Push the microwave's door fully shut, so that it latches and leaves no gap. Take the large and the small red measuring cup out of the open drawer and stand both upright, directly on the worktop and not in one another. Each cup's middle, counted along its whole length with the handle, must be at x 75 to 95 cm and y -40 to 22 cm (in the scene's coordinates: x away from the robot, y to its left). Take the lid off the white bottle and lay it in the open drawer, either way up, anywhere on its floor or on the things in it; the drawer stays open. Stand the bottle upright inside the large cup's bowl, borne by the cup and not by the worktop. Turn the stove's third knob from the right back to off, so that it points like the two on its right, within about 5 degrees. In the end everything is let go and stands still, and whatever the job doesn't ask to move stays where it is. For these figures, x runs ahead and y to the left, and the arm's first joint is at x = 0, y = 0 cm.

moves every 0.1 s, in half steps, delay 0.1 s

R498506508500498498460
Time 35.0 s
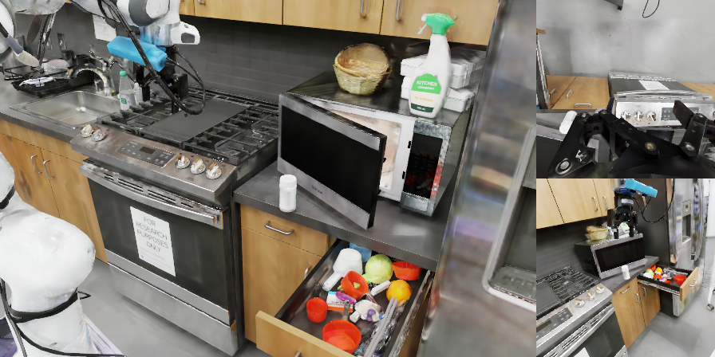C528 R433585502486598512414482547088e399515383

R497512518500496498460
R494528544501492494460
R491542568504488489465
R489564600505480483475
R486578622506474479484
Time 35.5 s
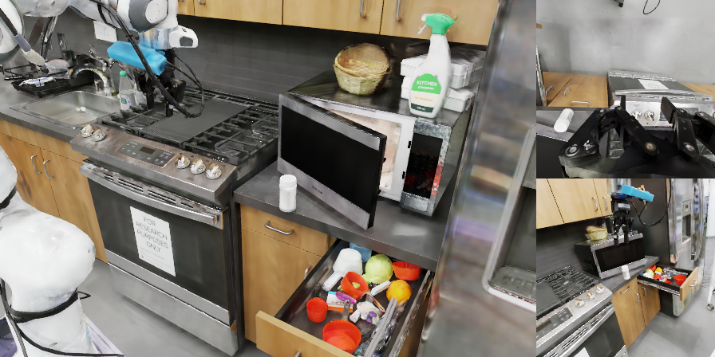C528 R431589508488598513412483544053e400515386

R485586640504472478493
R485590650504470478500
R486590656507470477500
R487590660507470477500
R485590662507470477500
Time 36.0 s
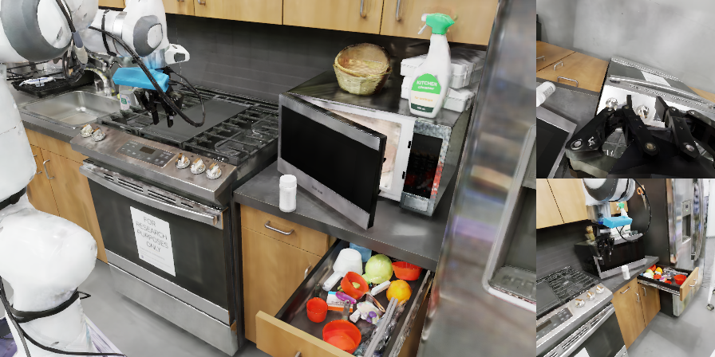C528 R427606530499599515404495527041e406518404

R482588664508472479500
R482590666508474479500
R484590666508474479500
R488596657508478481500
R494602648507480483500
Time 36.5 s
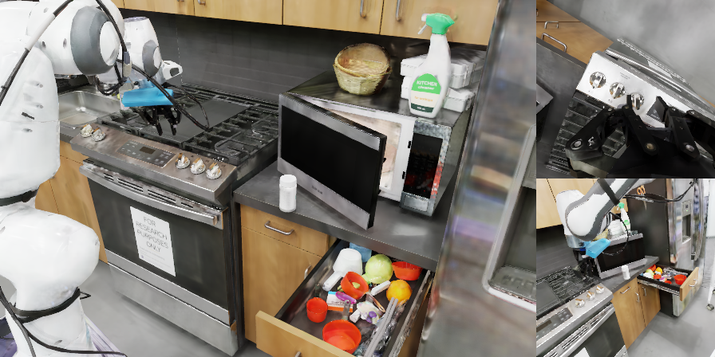C528 R422624556510598520401508507041e412529428

R504606627507486485500
R513606609507490487500
R518594583506496491500
R522580565505500493500
R519554549505502495500
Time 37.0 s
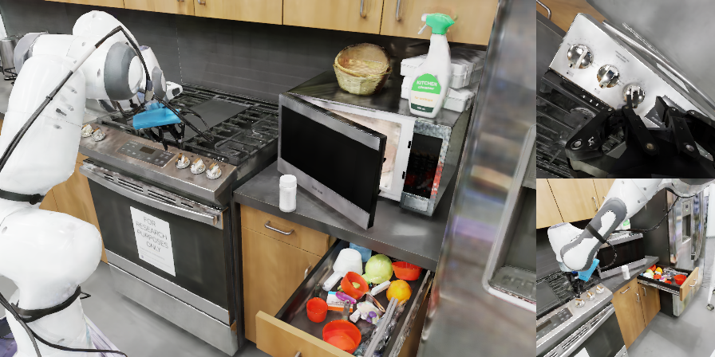C528 R421645573514597522401514498041e414544445

R517532538505502495500
R513512529503502494500
R510500522503502494500
R509494518
R509494514
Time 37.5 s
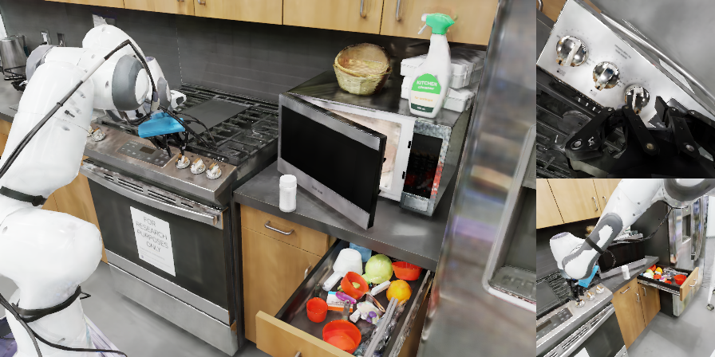C528 R422652577514596523401515498041e415550450

R510496510
R510496510
R509498508
R505500505
hold
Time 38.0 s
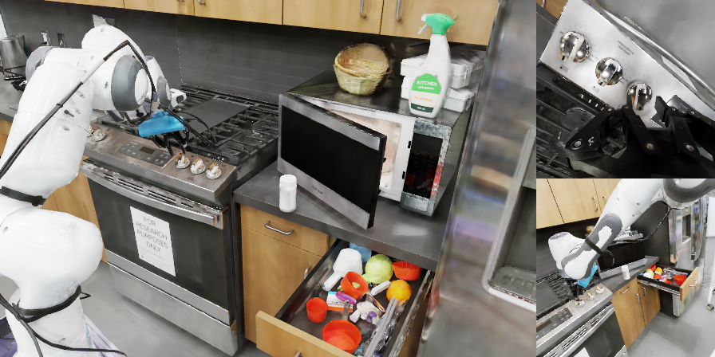C528 R423651579516596524401516499041e415550450

hold
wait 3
R500508502
R498516508
R501532515
R502544519
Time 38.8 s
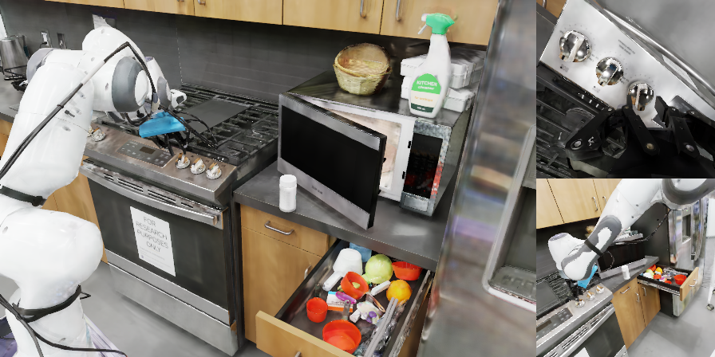C528 R423652579516596524401517499041e415552451

R504544519
R505538517
R503522515
R502508513
R500500512
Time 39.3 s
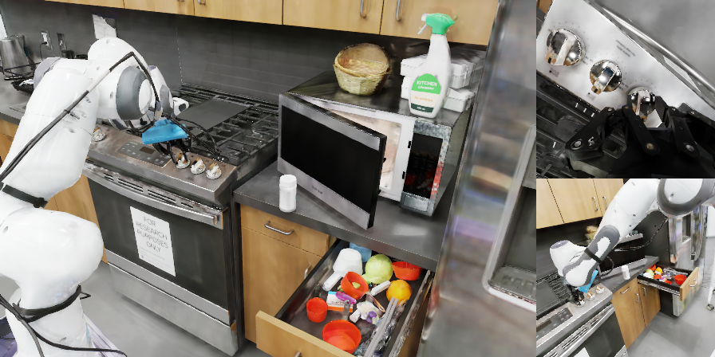C528 R424659580516596522401517499041e415556454

R498498510
R499498506504498503460
R499502504502498502460
R500504502502500502461
R500504500502500502470
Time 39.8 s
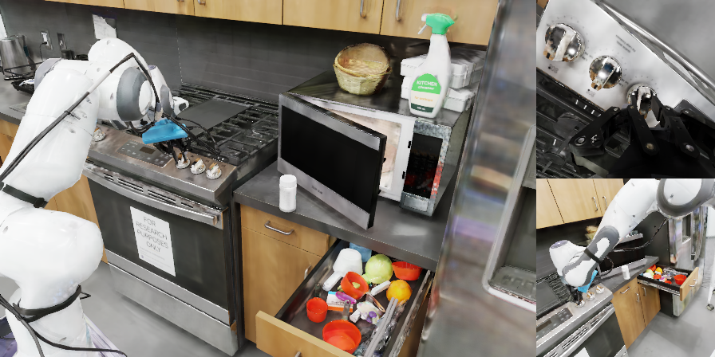C528 R424659582516596524401517499025e415557454

R500502500500500502480
R502502498500500502482
R502502498500500502482
R502502498500500502482
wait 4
R502502498502504502490
R502502498501508504490
R502502498505522507490
R502502498506534509490
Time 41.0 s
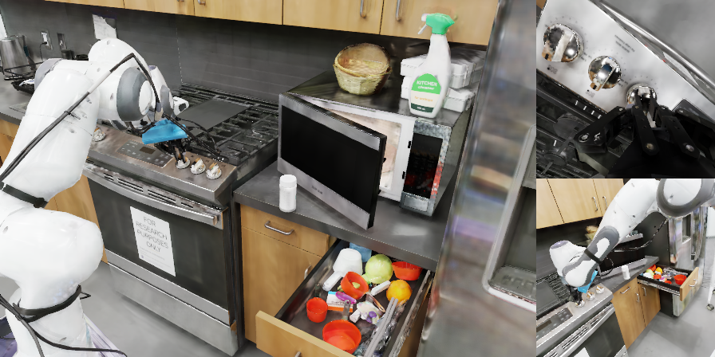C528 R424659582516596524401516501018e415557454

R502502498509548514490
R502502498511558516490
R502502498511562516490
R502502498511562516490
R502502498510552512490
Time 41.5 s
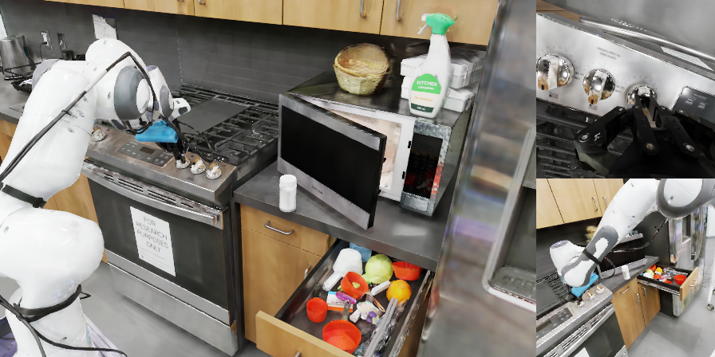C528 R424659582515596523406507533018e413557454

R502502498508544510490
R504502499507532507490
R504502499505524505490
R504502499503516505490
R502502498504510503490
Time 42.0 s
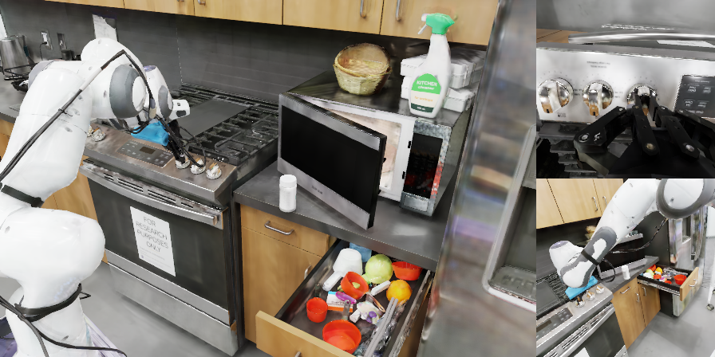C528 R424659582516596523415501553018e412557455

R502502498504508503490
R502502498502506502490
R502502498502506502524
R502502498502506502524
R502502498502506502524
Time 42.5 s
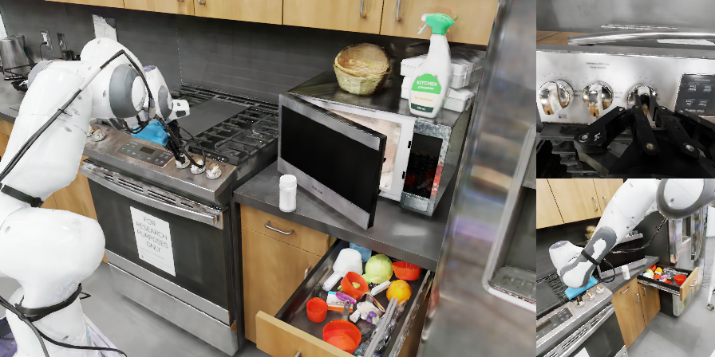C528 R424659582516596524416501555022e411557455

R499502496502504502516
R493500495500502502507
R491498492
R491498492
R495498493
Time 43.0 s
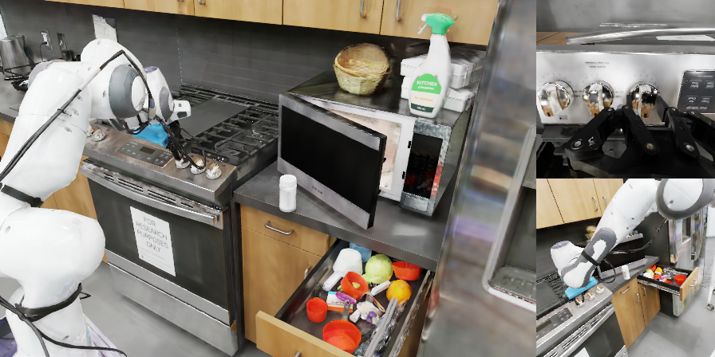C528 R424659583516596524417499556041e411557455

R500498492
R502496492
R503496494
R503496494
R501496494
R501496496
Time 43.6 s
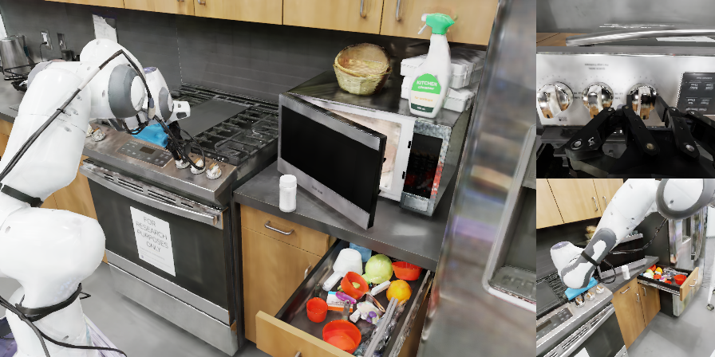C528 R424660582516596524417499556041e411557455

R499496496
R500496498
hold
hold
R498490498
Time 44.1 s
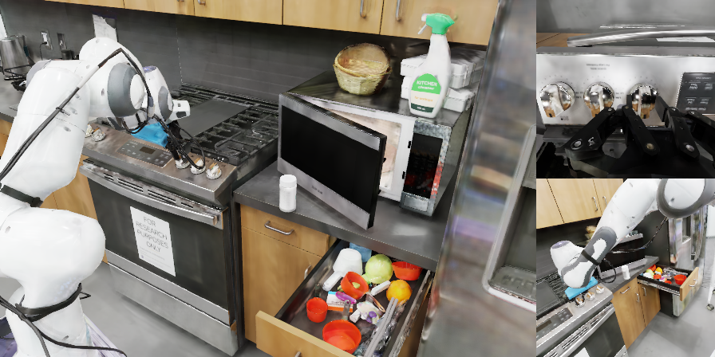C528 R424659582516596524417500556041e411556454

R497480493
R495448485
R493422474
R511402455500502498460
R528392438503502496460
R571414420505504493461
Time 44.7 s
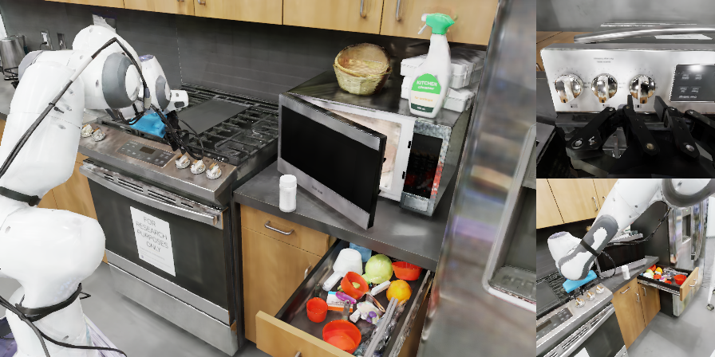C528 R425648580517595526418499557034e411549450

R608440405508506491471
R638468401510508490480
R650488401513506486489
R651496405513504484500
R646496408514502482500
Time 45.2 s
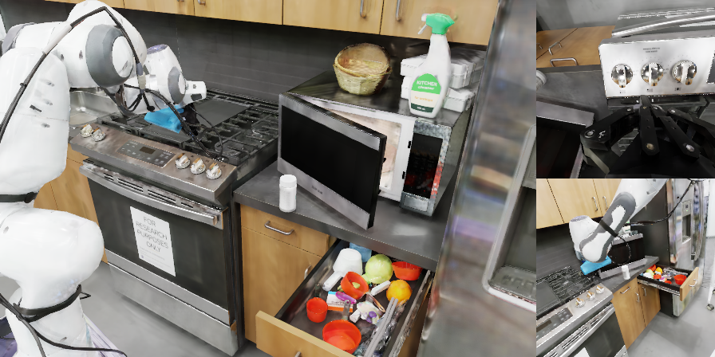C528 R448638564523593529423500564000e414536437

R643492414514500482500
R641488415514500482500
R642488420514500482500
R642486422514500482500
R643488424514500482500
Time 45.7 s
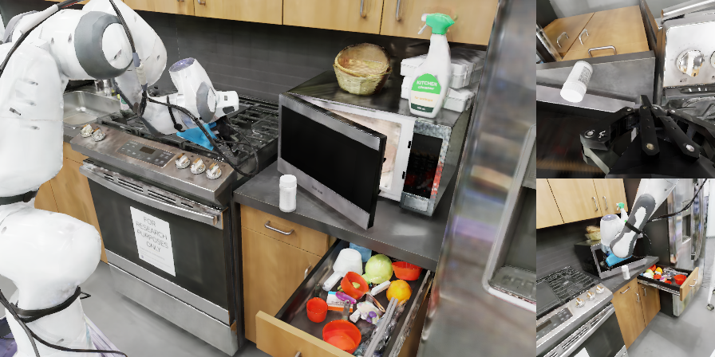C528 R478638547534587535428500569000e419530428

R642488428514500482500
R642488430514500482500
R644488432512500482500
R643488434512498482500
R647490437512498482500
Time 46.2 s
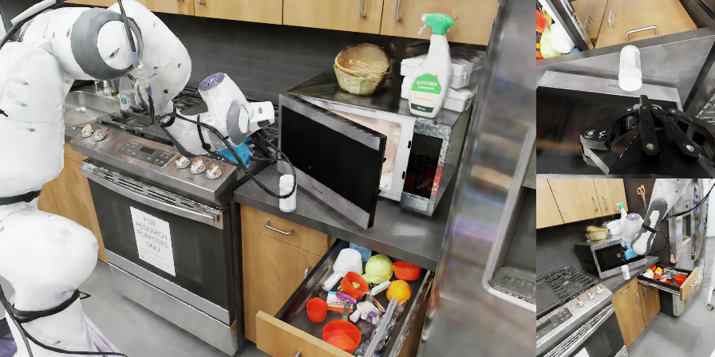C528 R508636529544581540433499574000e426529423

R650492440512498480500
R652498444512500480500
R642504452510498482500
R634506463509498483500
R616504480507496485500
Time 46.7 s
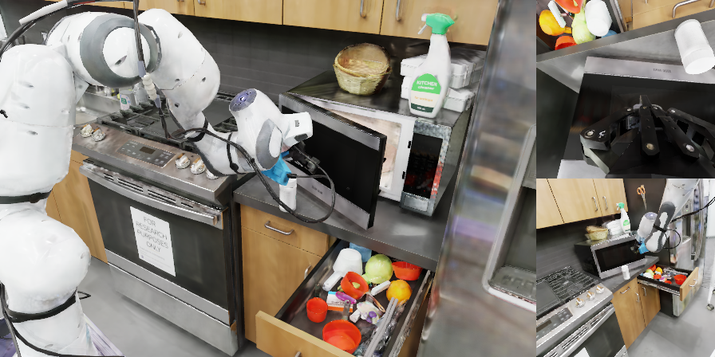C528 R535634511553573543438499579000e435530420

R601502495507494487500
R575502511504492489500
R557504521504492491500
R537504530502490492500
R524504535502490492500
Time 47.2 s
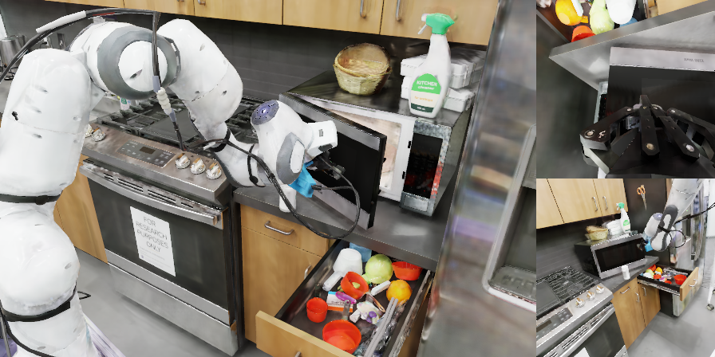C528 R549633503557569544441498581000e442533418

R517504536500490492500
R513504535499490494500
R514506533499490494500
R514506533499490494500
R515504529499492494500
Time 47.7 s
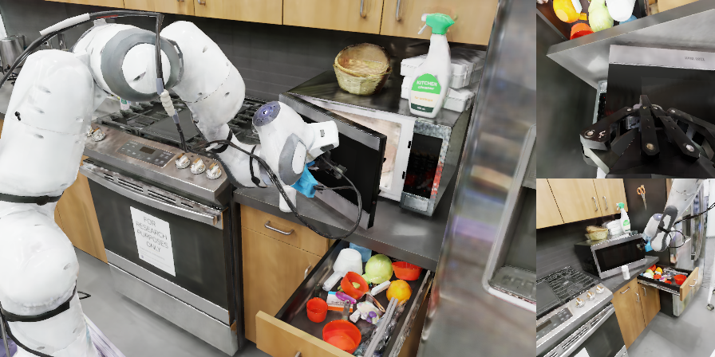C528 R550634505557568545440498580000e444534418

R515502519499494496500
R512498511
R507496503
R502496498
R496496497
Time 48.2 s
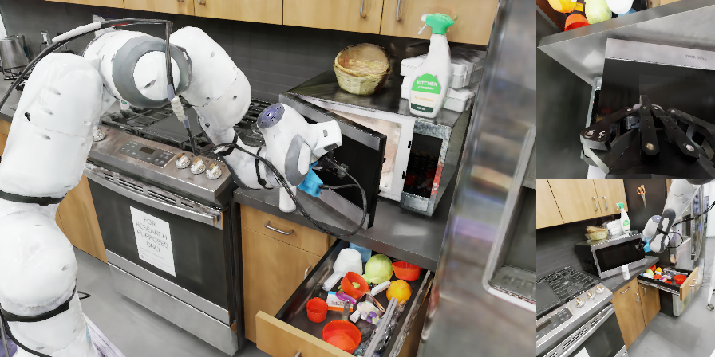C528 R552634508557567547437500578000e446537420

R494498499
R494498499
R494498497
R495498495
R497498495
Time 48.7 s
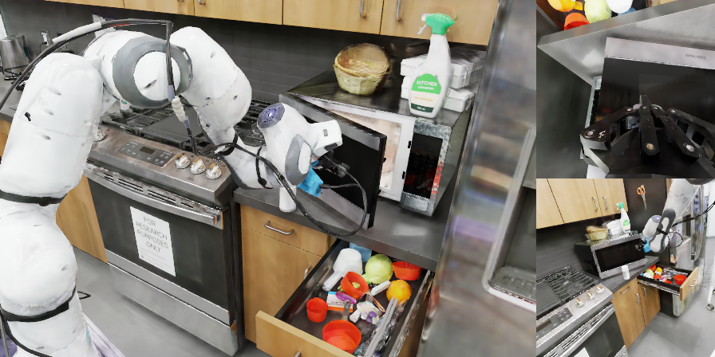C528 R552634509557567547437500577000e446537419

R497498495
R497498495
R497498495
R497498495
R497498495
R497500495
R495500495
R495502495
R497502495
R507502503502500498500
R520500512
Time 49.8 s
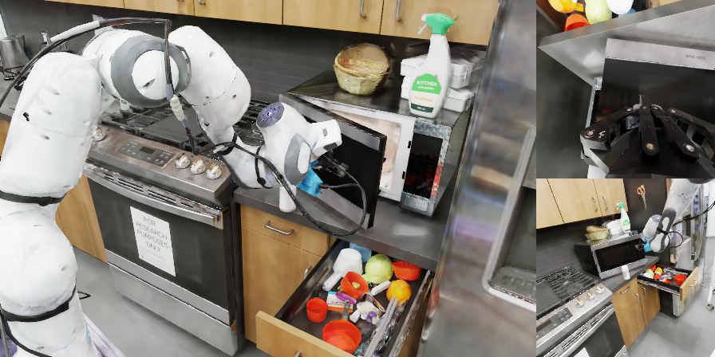C528 R552634508557567547437500578000e446537419

R547500530505498493500
R572500549510496490500
R597504568513494486500
R611510579513492484500
R617516588515492485500
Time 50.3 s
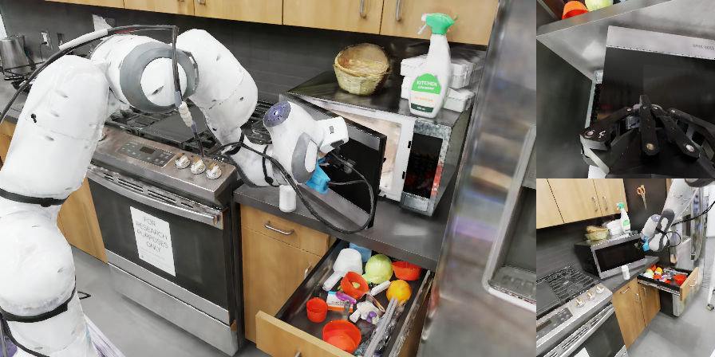C528 R558632511559564549436500577000e450540420

R618518592516492483500
R618516596516492483500
R613516598516492483500
R601516589515492485500
R589514577513494486500
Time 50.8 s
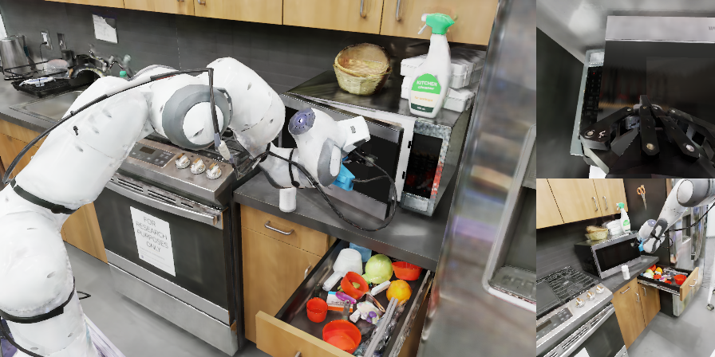C528 R575632524561557555433500574000e462555423

R572514561510496490500
R558514548508498491500
R545512541507498493500
R536512536505500495500
R531514530
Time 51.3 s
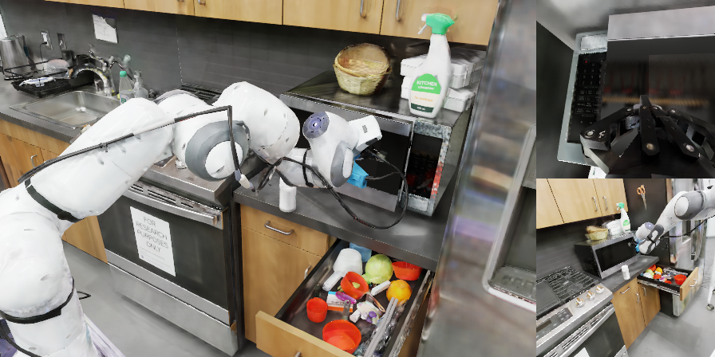C528 R583632532562553558432500573000e468568424

R527514528
R525514527
R525514527
R523514527
R524514525
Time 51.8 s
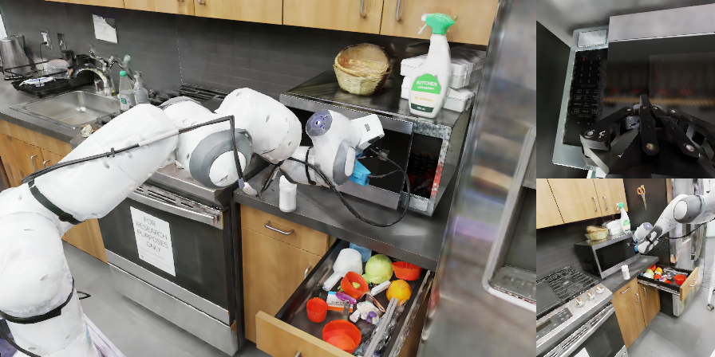C528 R585632535562553558432500573000e469571425

R523514527505498497500
R525514527505498495500
R523514527505500495500
R522514525507500495500
R518512522507500495500
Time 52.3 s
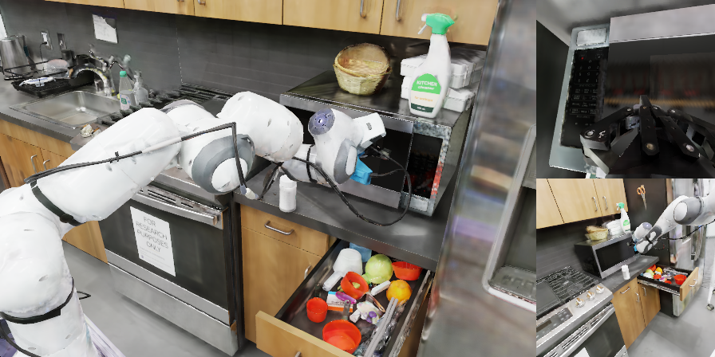C528 R586632536562553558432500573000e470574425

R515516519505500497500
R511518514
R510518512
R510514512
R508506510
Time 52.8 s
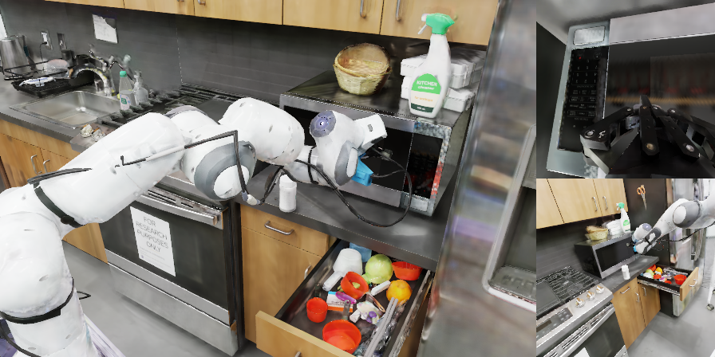C528 R588634537562552558432499573000e471577426

R506496511
R500500500500500500500
R500500500
R500494500
R500494500
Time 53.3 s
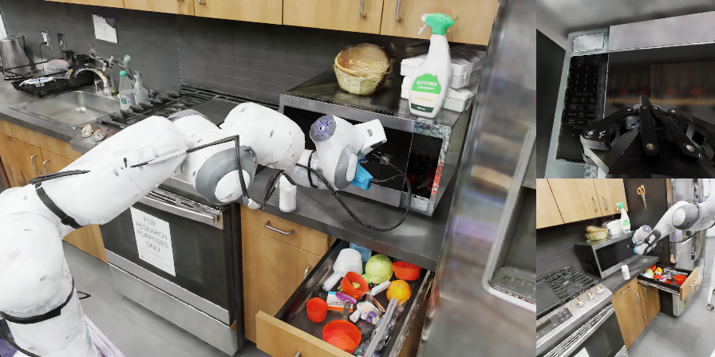C528 R587637537562553558432499573000e471578426

R500494500
R494494489
R488494479
R469496449498500502500
R453500417
R434512371484500509532
R421518332474502517532
R411526301462502525529
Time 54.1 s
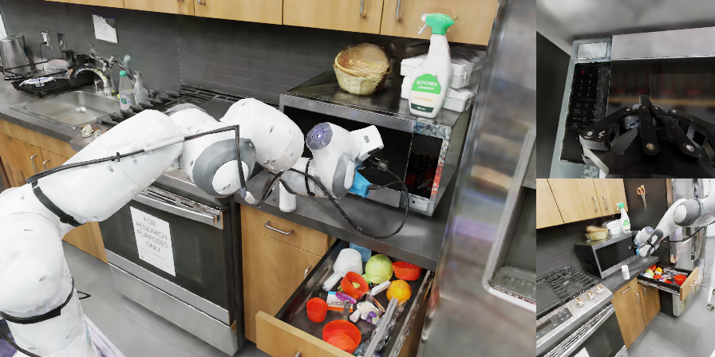C528 R584641531561554558430502572006e470573423

R402530283455502530521
R390538281451502533512
R381540285448500535500
R376546292449498533500
R375548294449496531500
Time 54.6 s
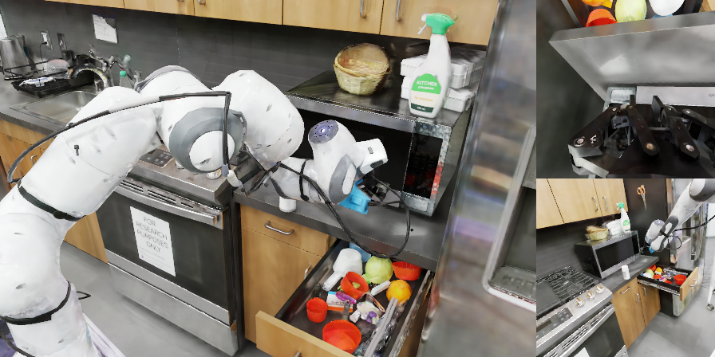C528 R575649500551576541430508571032e468553408

R376554299453496530500
R378558301456498528500
R380566309463500523500
R381572316468500520500
R388576333475502515500
